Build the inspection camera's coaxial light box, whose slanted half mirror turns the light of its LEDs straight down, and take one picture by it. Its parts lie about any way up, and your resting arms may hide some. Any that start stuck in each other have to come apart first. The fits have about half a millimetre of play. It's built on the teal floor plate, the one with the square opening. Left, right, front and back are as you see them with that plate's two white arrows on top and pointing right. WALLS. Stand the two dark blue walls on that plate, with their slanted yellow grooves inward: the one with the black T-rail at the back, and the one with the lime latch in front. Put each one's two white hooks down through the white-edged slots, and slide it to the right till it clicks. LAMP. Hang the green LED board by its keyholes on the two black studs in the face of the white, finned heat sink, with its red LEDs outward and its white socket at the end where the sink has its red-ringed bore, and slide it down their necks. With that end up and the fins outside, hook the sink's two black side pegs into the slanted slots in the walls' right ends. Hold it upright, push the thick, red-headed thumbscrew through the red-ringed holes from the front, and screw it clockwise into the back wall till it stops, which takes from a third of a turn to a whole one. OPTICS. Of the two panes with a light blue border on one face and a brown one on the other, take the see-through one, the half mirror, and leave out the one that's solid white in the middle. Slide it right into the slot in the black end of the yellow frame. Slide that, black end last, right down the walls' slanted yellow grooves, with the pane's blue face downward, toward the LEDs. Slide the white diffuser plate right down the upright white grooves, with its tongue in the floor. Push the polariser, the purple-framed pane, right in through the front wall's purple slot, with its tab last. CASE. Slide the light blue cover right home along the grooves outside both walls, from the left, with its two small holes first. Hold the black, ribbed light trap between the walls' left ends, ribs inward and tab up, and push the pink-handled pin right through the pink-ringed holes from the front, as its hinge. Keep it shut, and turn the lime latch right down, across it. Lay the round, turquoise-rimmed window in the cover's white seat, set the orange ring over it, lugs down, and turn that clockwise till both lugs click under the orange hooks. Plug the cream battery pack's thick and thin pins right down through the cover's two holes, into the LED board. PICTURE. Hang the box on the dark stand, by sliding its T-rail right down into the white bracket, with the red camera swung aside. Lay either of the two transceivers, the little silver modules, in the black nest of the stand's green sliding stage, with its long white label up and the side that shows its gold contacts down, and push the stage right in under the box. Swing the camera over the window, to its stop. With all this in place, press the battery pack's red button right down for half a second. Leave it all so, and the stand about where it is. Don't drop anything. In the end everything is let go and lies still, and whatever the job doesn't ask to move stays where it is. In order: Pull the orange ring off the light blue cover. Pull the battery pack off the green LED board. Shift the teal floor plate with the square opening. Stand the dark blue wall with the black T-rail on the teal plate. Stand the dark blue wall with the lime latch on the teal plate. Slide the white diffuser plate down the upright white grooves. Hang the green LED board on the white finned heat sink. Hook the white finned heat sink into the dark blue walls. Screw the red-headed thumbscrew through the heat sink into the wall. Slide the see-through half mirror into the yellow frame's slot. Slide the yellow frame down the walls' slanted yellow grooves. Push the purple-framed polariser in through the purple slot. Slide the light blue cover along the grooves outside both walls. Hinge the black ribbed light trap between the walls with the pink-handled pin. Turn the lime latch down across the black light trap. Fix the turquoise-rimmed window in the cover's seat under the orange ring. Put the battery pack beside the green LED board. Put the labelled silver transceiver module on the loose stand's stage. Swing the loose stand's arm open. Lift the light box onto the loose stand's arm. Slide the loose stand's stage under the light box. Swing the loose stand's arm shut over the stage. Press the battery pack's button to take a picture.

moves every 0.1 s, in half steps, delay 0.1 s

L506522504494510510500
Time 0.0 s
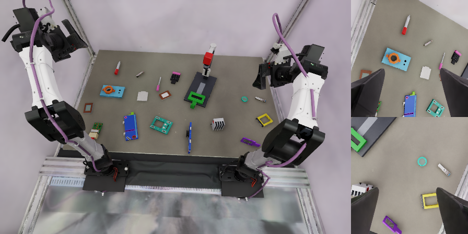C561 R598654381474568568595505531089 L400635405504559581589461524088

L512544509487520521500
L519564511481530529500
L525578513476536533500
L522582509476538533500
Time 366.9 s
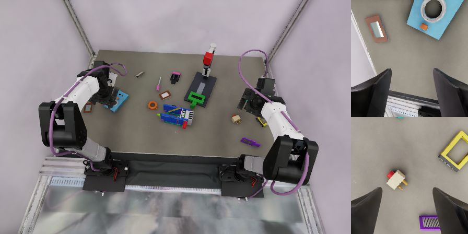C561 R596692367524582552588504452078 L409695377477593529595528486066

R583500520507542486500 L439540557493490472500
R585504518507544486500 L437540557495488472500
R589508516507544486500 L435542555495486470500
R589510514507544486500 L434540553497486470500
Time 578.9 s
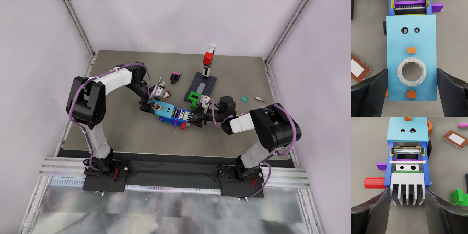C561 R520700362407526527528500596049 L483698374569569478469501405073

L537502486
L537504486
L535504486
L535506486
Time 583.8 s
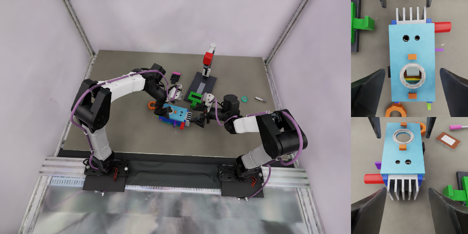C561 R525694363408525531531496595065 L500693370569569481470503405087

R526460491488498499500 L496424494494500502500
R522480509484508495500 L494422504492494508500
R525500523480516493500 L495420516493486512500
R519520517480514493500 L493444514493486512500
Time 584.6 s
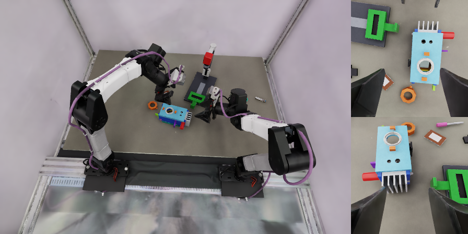C561 R530689365412530536537500593065 L501676377568573491482505402087

R502510504492502500500 L512564586499458516500
R502508504492502500500 L514548577503464512500
L516548587506460510500
L516548593506456510500
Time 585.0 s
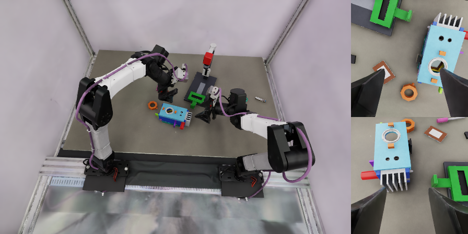C561 R530690366412531536538503592065 L501683385563577501498503400087

L516540579506464506500
L516544587506460506500
L514548589508456504500
L517548601510448502500
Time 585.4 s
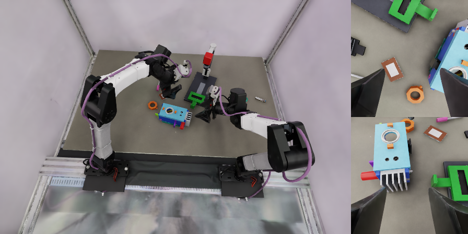C561 R530690366412531536539503592065 L502687395560579515515506401087

L517552607510444500500
L517548609512442497500
L517542609514442493500
L515538607514442491500
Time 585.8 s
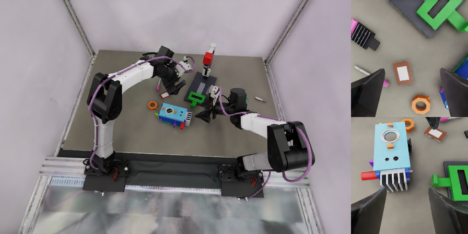C561 R530690366412531536539503592065 L503693406553579531539510408087

L515534605515442487500
L515532605515442485500
L513532602517442483500
L513528600517442481500
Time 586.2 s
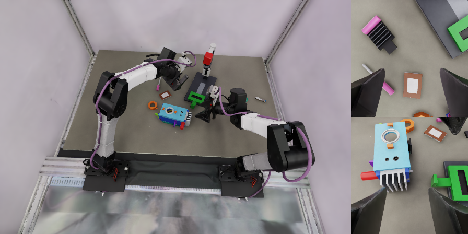C561 R530690366412531536539503592065 L504698418547574548561512422087

L511526596517442479500
L510522594519444477500
L510520592519446477500
L507516574517458481500
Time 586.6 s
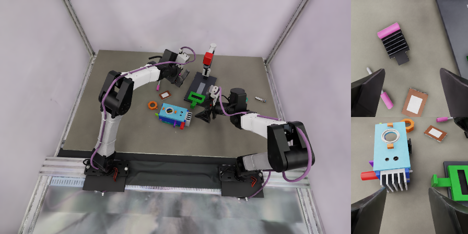C561 R530690366412531536539503592065 L505701427540568562579510439087

L507514568517462481500
L505512560515464481500
L505512560515466481500
L502516550513472485500
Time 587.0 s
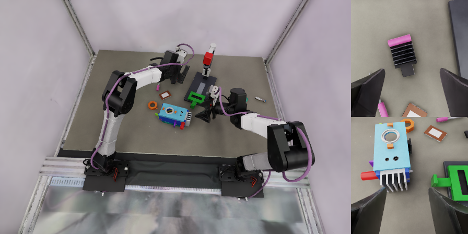C561 R530690366412531536539503592065 L505701433535562571588506452087

L502516546511474487500
L502514542512476489500
L502516542511476487500
L502518544511476487500
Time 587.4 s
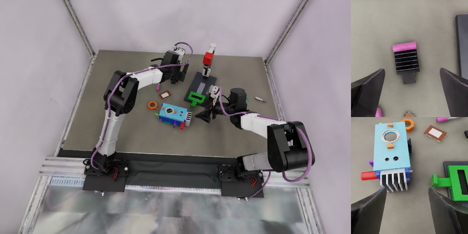C561 R530690366412531536539503592065 L505702436531558575592502461087

L502518542511476487500
L502516538512480491500
L502514532510486494500
L503510526508490496500
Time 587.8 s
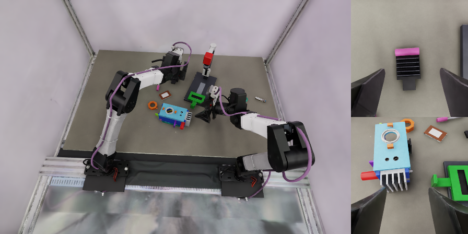C561 R530690366412531536539503592065 L505703439528555579595499467087

L503510524508492498500
L503512522506492498500
L503512522506494500500
L503514518506494500500
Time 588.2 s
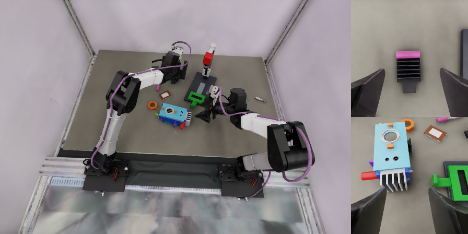C561 R530690366412531536539503592065 L505703441527553580595499469087

L500512510
L500504504
hold
L502496500
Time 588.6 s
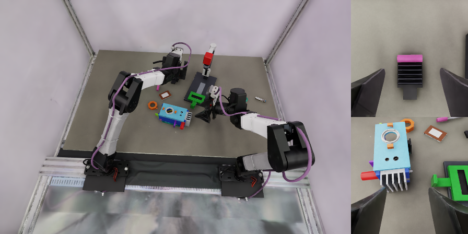C561 R530690366412531536539503592065 L505705442525552582596500471087

L502498498
L502498496
L502500496
L502500496
L502500496
L502500496
L502500496
hold
L500518496500502500493
L498530496502502500493
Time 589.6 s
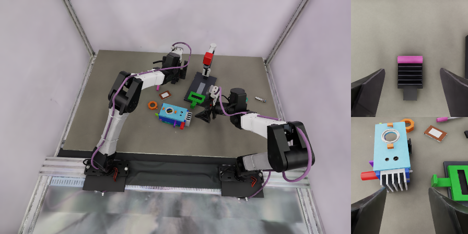C561 R530690366412531536539503592065 L505705442525551582596499471084

L496540494502502500494
L494546494502502502500
L496536498
L498534500
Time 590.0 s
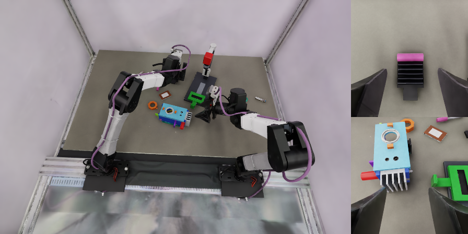C561 R530690366412531536539503592065 L504707442525550583596499471081

L498538500
L496544498
L496550494496502506500
L494552494496502506500
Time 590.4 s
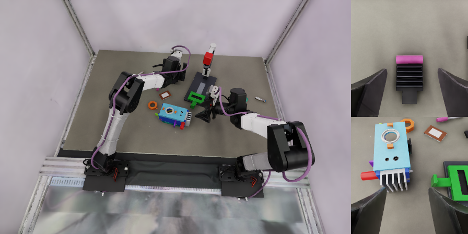C561 R530690366412531536539503592065 L505709442526549584596498471081

L494548494496502506500
L494542494
L494534494
L494530494
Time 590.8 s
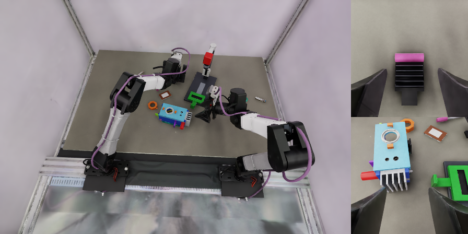C561 R530690366412531536539503592065 L505711442526549583596499471081

L494528494
L494528494
L494528494
L494528494
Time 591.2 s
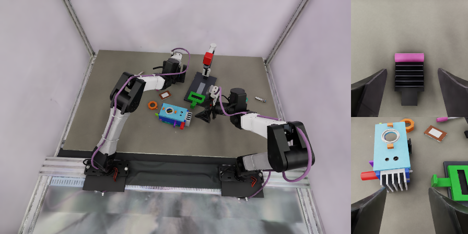C561 R530690366412531536539503592065 L505712442526549583596499471081

L496522496
L496512498
hold
L500494502
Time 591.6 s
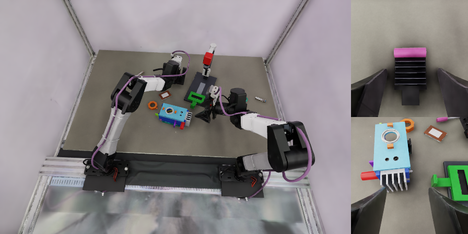C561 R530690366412531536539503592065 L504715441525551582596501471081

L500496502
L500496500
L500496500
L500496500
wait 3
L500496500
L500496500500498498460
L500496500500498498460
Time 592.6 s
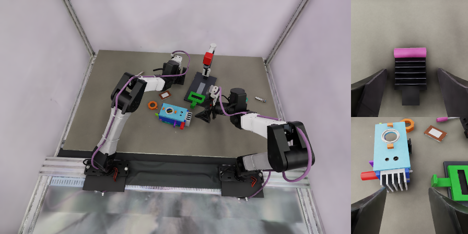C561 R530690366412531536539503592065 L504715441525551582596501471070

L500496502500498498466
L500496500500500500487
L500496500500500500487
L500496500500500500487
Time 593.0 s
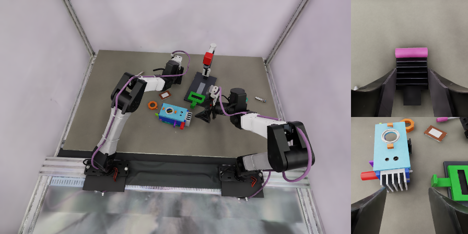C561 R530690366412531536539504592065 L504715441525551582596501471049

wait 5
R526484505496516498500 L500478500
R555466511494530494500 L502458498
R579452514490544492500 L513446483500502500490
R587442516488550491500 L523434469500506500490
R565462511488540493500 L525432471502506498490
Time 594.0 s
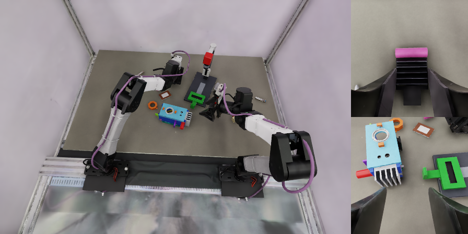C561 R539683368419533549552502585065 L503715440524553581596501470049

R560478505482538493500 L538426456504508496490
R560488503478538495500 L553426439506512496490
R562482505480538495500 L557436433504514496490
R562468509486540495500 L563436425504514496490
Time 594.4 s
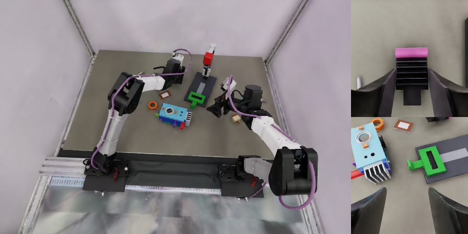C561 R548679370430539560566506575065 L508709434528553580594501466049

R560466507488538495500 L561434427504514496490
R564468505486540495500 L558434423504514496490
R548478504488530497500 L543444444504508496490
R548478502490532496500 L543446442504508496490
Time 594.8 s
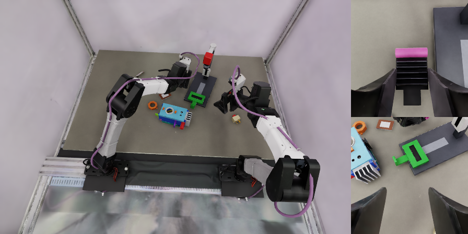C561 R556674371441543569578506563065 L516703423535553577591501458049

R550476502490532496500 L545452438502508496490
R560468505490538496500 L547456426502510498490
R550466506494530498500 L541458438502508496490
R550468506494532498500 L547456436502508496490
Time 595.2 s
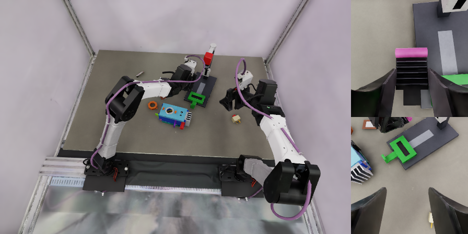C561 R563670372451546574586507551065 L523701414539554575588502453049

R552472502492532498500 L547458434504508494490
R560466505492538496500 L550462424502510496490
R548468504496530496500 L539466438502508496490
R548468504496532496500 L545468436504508494490
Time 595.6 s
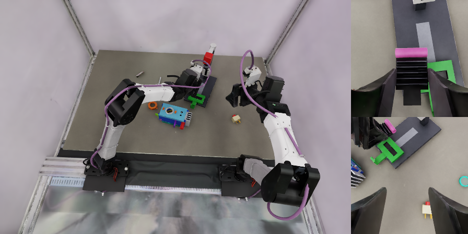C561 R570666374463549579592507538065 L530699404544554571584502446049

R552472502492534498500 L545470436504508494490
R562464505492540496500 L550476424502510494490
R550468506496532498500 L543470442504506494490
R550474506494532498500 L547472436504508492490
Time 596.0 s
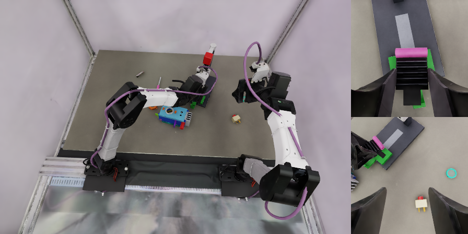C561 R577661375474551582596507526065 L536701396548555568581502442049

R554478501492534498500 L545476436504508492490
R564470505492540498500 L549482428504508492490
R552470506496532496500 L543478446506506492490
R552472504496532498500 L549480442506508490490
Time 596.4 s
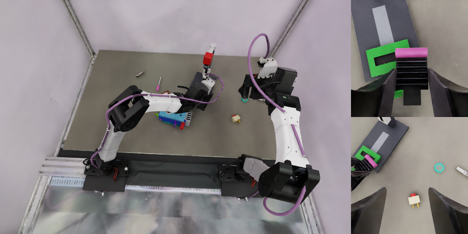C561 R584658376486553584599506513065 L541702386551556565578502437049

R554474501494534498500 L551486442506508490490
R564466503494540498500 L555496433506508490490
R550470504496532498500 L546496448504506492490
R534482500498524498500 L549508442504508492490
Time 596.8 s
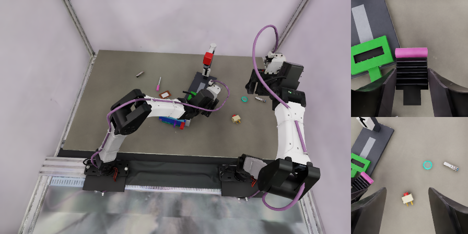C561 R591654377498555583600506498065 L548702376557554562573502432049

R518494495498514498500 L549520442502506494490
R512498495498510498500 L553532437502508494490
R510496498498508498500 L543536446500506496490
R508494500500508500500 L542540448500506498490
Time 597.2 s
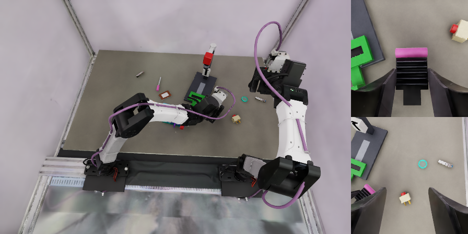C561 R592654376500557582600506496065 L553704369560554559570501428049

R506492500502506500500 L536534458500504496490
R504492500 L531526471
R502494500 L529524475
R500494502 L527524477502500494490
